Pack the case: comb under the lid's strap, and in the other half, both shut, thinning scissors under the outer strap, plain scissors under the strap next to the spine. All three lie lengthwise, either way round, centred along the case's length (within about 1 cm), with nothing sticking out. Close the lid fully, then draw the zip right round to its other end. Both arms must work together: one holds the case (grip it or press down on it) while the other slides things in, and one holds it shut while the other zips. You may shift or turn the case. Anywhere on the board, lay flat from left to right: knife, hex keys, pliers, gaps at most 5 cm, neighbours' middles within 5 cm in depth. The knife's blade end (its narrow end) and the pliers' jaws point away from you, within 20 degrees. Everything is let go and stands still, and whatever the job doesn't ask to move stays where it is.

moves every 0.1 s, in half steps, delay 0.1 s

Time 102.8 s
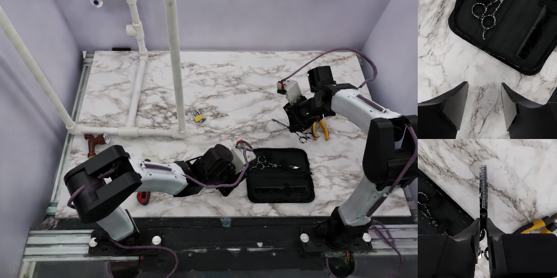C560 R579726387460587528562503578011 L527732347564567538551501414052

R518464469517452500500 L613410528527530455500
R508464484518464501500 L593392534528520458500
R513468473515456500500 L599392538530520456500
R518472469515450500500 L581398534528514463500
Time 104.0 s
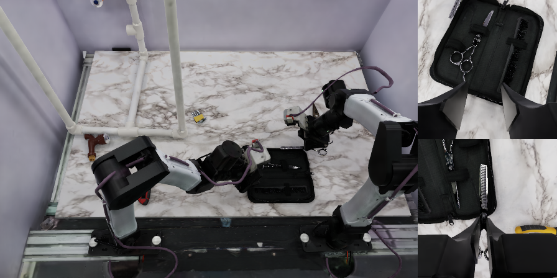C560 R586729373453588502511503599011 L542726348581551531535500406052

R500486494514480498500 L502482506505498496500
R497488497514486497500 L496502501
R492490501515490494500 L494508500
R494490507514492492500 L494508500
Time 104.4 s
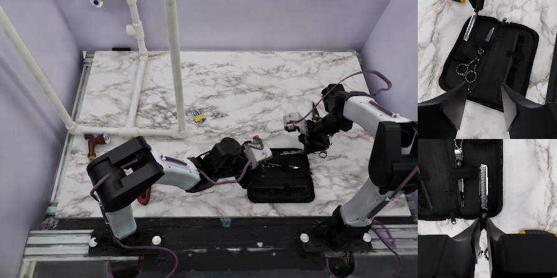C560 R586731371454589498504504600011 L544721349583546532535502406052

R493488509517492493500 L496508500
R495482515517494495500 L495508498
R498480516517496495500 L497508497
R499478518516498496500 L497508497
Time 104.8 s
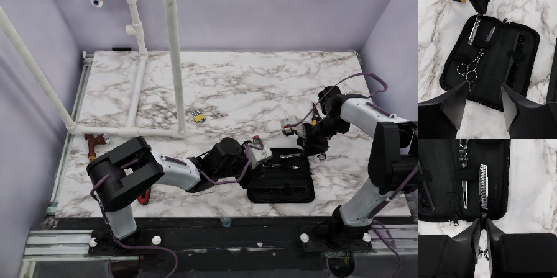C560 R585732369455589497502505600011 L544721350583546533535502407052

R499476518516498498500 L495508498
R499476518516498498500 L495508498
R498478516514498498500 L497508497
R497486510510498498500 L496508495
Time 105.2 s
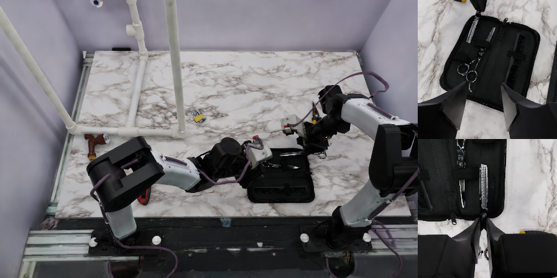C560 R585730371456590500502500600011 L544721350583546533536502407052

R500498504 L497508497
L497508497
L497506497
L497506497
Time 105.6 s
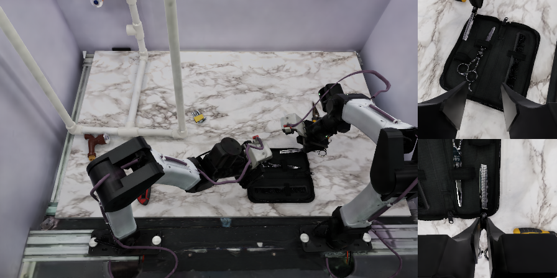C560 R585729372457590503501497600011 L544721350583546533536502407052

L497506499
L497504499
L499504498
L499504498
L497504499
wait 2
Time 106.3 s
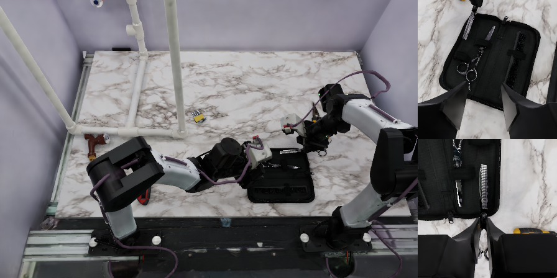C560 R585729372457590503501497600011 L544722350582546533536502407052

hold
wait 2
L500518500500500500494
L498536501500500500494
L500546500500500500488
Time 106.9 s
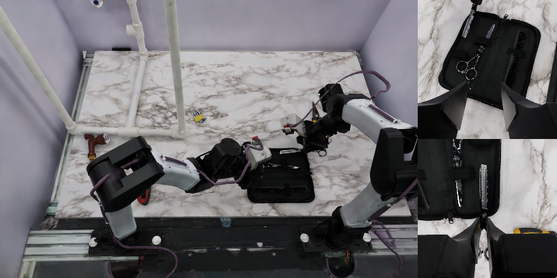C560 R585729372457590503501497600011 L543723349582547532536502407049

L501548504502500499488
L506536504503500497488
L509524507504500494488
L510520509503500492488
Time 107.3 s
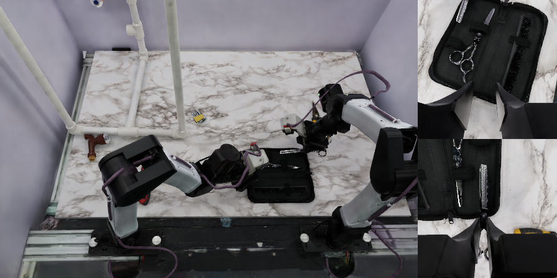C560 R585729372457590503501497600011 L542731348581550532536502407033

L509522507504500494488
L507516508504500494488
L507512508504500494488
L507508508504500494490
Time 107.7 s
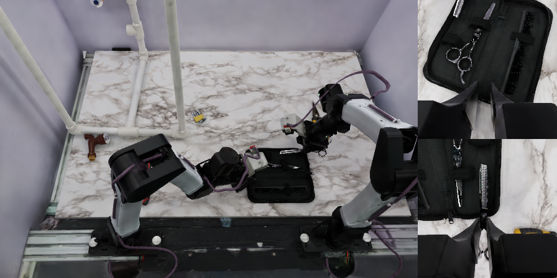C560 R585729372457590503501497600011 L542734349581549532536502407016

L507512508502500495492
L504516505503500497494
L504518505501500497495
L501522504
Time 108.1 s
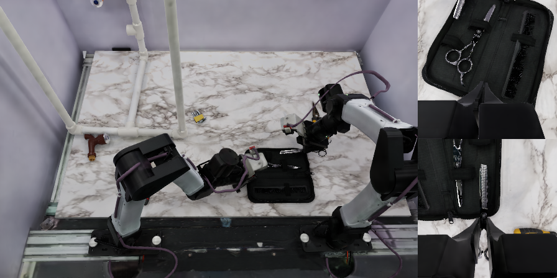C560 R585729372457590503501497600011 L543735349582547532535502407000

L499522503
L496522501
L494522500497500503504
L494522500
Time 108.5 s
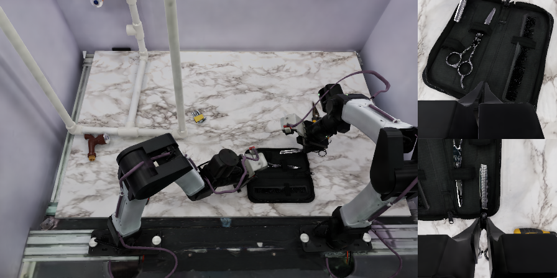C560 R585729372457590503501497600011 L544735349583545533536503407000

L494522500
L493522499
L492522497496500506500
L492522497497500508500
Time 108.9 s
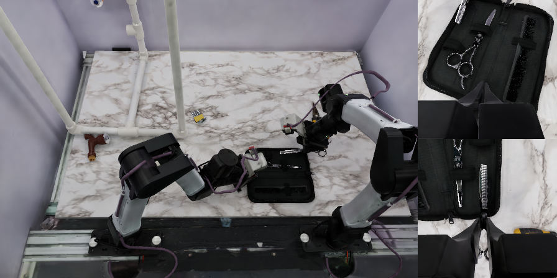C560 R585729372457590503501497600011 L544735350584543533535502406000

L492522497497498508500
L490522496497498508500
L491522495497500508500
L491520495497500508500
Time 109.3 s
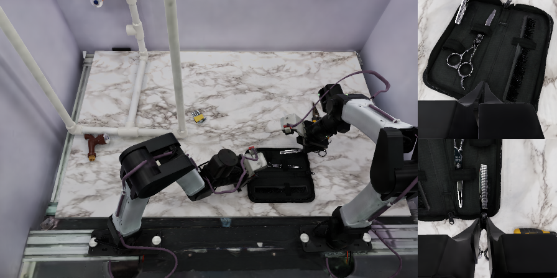C560 R585729372457590503501497600011 L544735350584543533535503406000

L491520495497500508500
R496506500 L491520495497500508500
R491512499 L491520495496500506500
R489518500499500498500 L491518495496500506500
R486520503 L491520495496500506500
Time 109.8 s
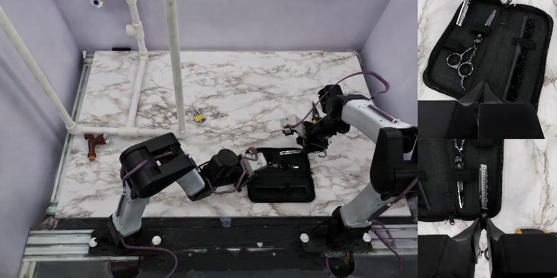C560 R585730371457590502501498600011 L544735350584542533535503406000

R487514505 L490520496497500508500
R487512505 L490520496497500508500
R490512506503502497500 L490520496497500508500
R490512506 L490520496495500509500
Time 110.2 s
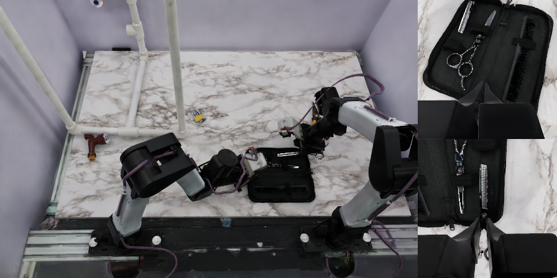C560 R583733371457590502501499600011 L545735350584542533535503406000

R491512506 L490520496494500507500
R491512506502502495500 L490520496494500507500
R494508507 L491516495496498506500
R495506504 L491516495496498506500
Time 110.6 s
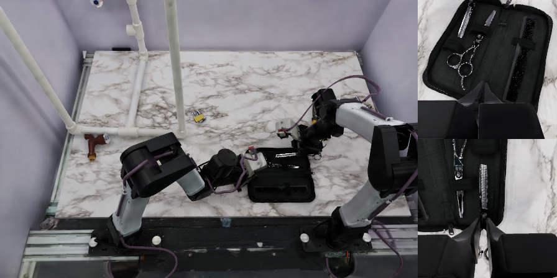C560 R582735371457590502501498600011 L545735350585542533535502406000

R498502505 L492514497498498505500
R500502504 L491516495496498506500
R500502504 L492514497498498505500
R500502504 L492514497498498505500
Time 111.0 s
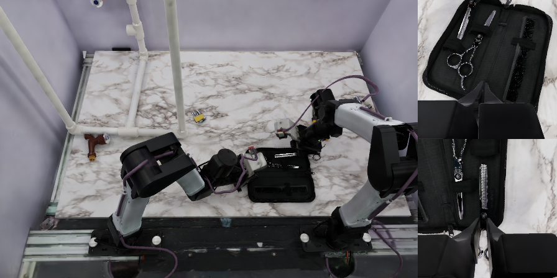C560 R582735371457590502501498600011 L545735350585542533535502406000

R500502504 L491514495498498505500
R501502504 L491514495496498506500
L492514497498498505500
L492514497496498506500
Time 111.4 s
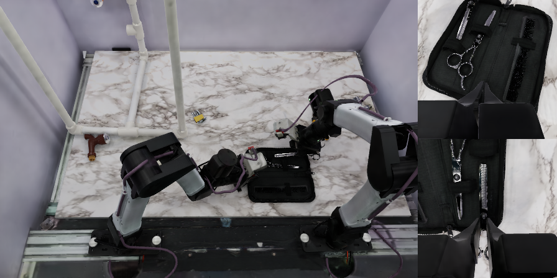C560 R582735371459591503501498600011 L545735350585542533535502406000

L492514497498498505500
L492514497498498505500
L492514497498498505500
R498502501 L492514497498498505500
R494504502 L492514497498498505500
R490506502 L492514497496498506500
R486508503 L492514497496498506500
R484508502 L492514497496498506500
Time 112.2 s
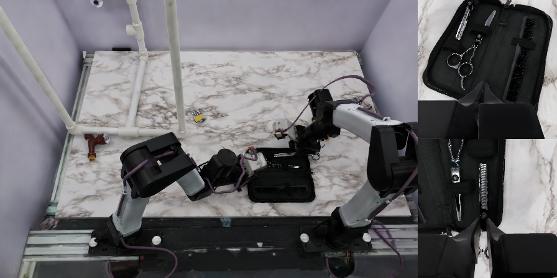C560 R581736372459591503502497600011 L545735350585542533535502406000

R483508500 L492514497498498505500
R482508499 L492514497496498506500
R483506496 L492514497496498506500
R480506497497502503500 L492514497496498506500
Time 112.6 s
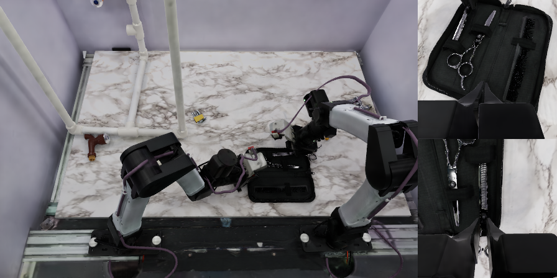C560 R579737373460592504501496600011 L545735350585542533535502406000

R473506498498506505500 L492514497498498505500
R467504498497506508500 L492514497498498505500
R462502498497506510500 L492514497496498506500
R461502499498506512500 L492514497496498506500
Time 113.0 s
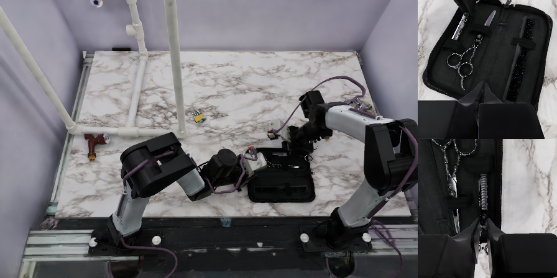C560 R576738373460591504503497600011 L545735350585542533535502406000

R457500500499504513500 L492514497496498506500
R456500498498504516500 L492514497496498506500
R454498499498504516500 L492514497496498506500
R462498496498504516500 L492514497496498506500
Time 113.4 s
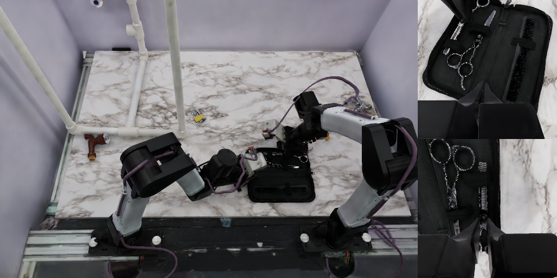C560 R572739373458591506506496600011 L545735350585542533535502406000

R464496497497504514500 L492514497496498506500
R466496496498504516500 L492514497498498505500
R466496496498502516500 L492514497496498506500
R465496495498504516500 L492514497496498506500
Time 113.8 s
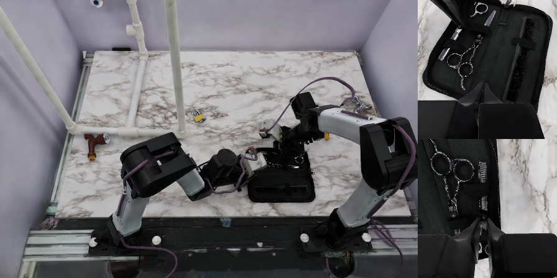C560 R570740373456590507509496600011 L545735350585542533535502406000

R463498493499504518500 L492514497496498506500
R463496493498502516500 L492514497498498505500
R467496494498500516500 L492514497496498506500
R469496493497500514500 L492514497496498506500
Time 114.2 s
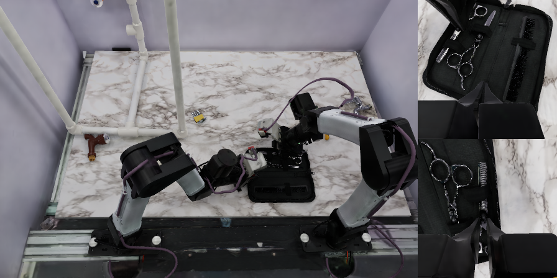C560 R569740373455589509512496599011 L545735350585542533535502406000

R471496492499498513500 L492514497496498506500
R472496494499498513500 L492514497496498506500
R472496494499498513500 L492514497496498506500
R474496493499498513500 L492514497496498506500
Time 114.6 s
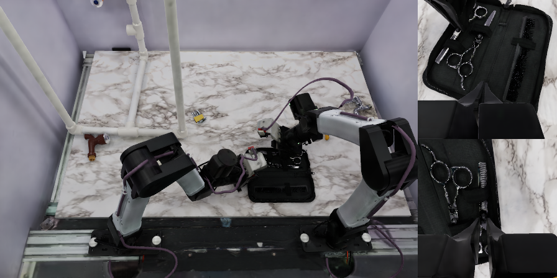C560 R568740373455589509513496599011 L545735350585542533535502406000

R474496493499496513500 L492514497496498506500
R474496493499496513500 L492514497496498506500
R474496493497496514500 L492514497496498506500
R474496493497496514500 L492514497496498506500
R474496493499496513500 L492514497496498506500
R474496493499496513500 L492514497496498506500
R474496493499496513500 L492514497498498505500
R474496493496496512500 L492514497496498506500
R474496493496496512500 L491514495496498506500
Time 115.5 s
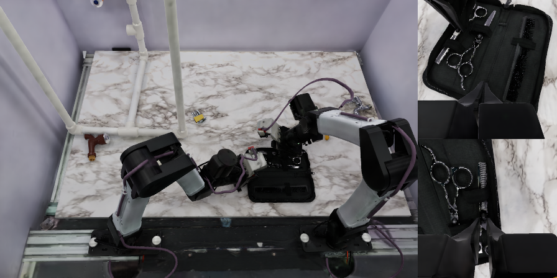C560 R568740373454588510513495599011 L545735350585542533535502406000

R478496494498496512500 L492514497496498506500
R492498497498500505500 L492514497496498506500
L492514497496498506500
R503498497 L492514497496498506500
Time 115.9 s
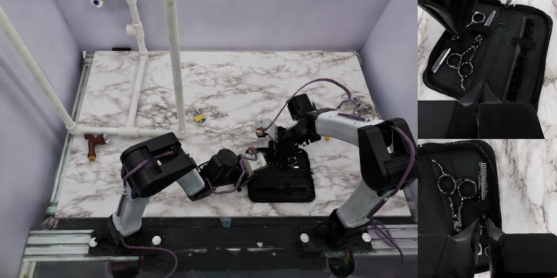C560 R564740373450586509511496599011 L545735350585542533535502406000

R505498496 L492514497496498506500
R505498496 L492514497496498506500
R505498496497500499523 L492514497496498506500
R505498496497500499523 L492514497496498506500
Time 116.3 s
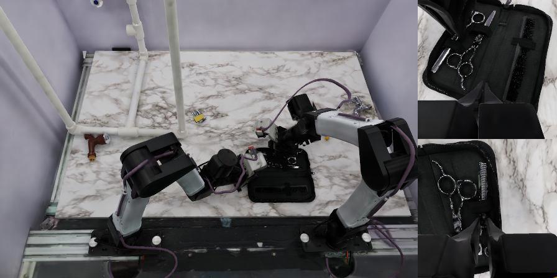C560 R564740373449586509511496599013 L545735350585542533535502406000

R506498498497500499519 L492514497496498506500
R508500503 L492514497496498506500
R507500506 L492514497496498506500
R506498509 L492514497496498506500
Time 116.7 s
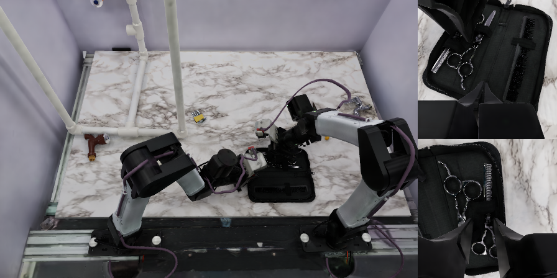C560 R564740371448585506511499599033 L545735350585542533535502406000

R504498509 L492514497496498506500
R504492509 L497508497499500503500
R504488509 L500502500500500500500
R504482509 L503494501501500497500
R504478509 L506488504502502495500
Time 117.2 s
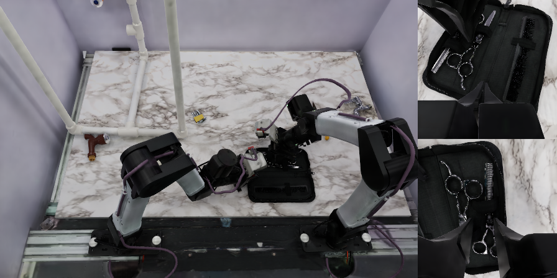C560 R564740371449586506511500599033 L545735350585542533535502406000

R504464509 L512476508504502490500
R504448509506500498500 L519466510507504484500
R504434505507506497500 L522454513509506479500
R507426497507512497500 L528442517512506471500
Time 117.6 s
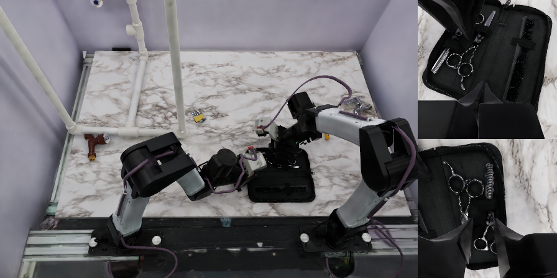C560 R564737371449586505511501599033 L545735350585541532534502406000

R511442485507526495500 L528420515511504474500
R515462479501540493500 L525398514512504476500
R515484472499550492500 L503396497511486480500
R515502462496556491500 L482392481510472483500
